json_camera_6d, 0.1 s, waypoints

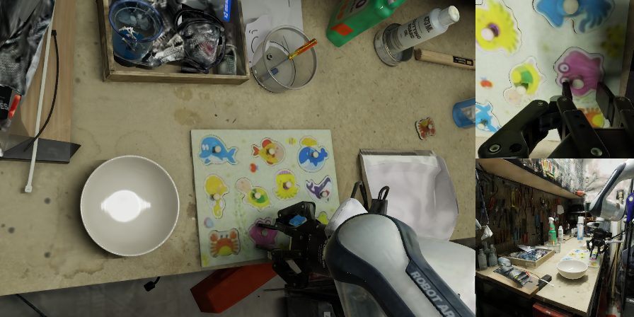R 47 131 797, -69 -4 73, -11 99 -5, 33. Camera 715, 48 -14 -87
{"arm": {"position": [0.047, 0.131, 0.797], "rotation": [0.719, 0.117, 0.685, -0.115, 0.992, -0.049], "gripper": 0.033}}

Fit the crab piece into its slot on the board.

{"arm": {"position": [0.075, 0.126, 0.775], "rotation": [0.720, 0.120, 0.684, -0.101, 0.993, -0.068], "gripper": 0.032}}
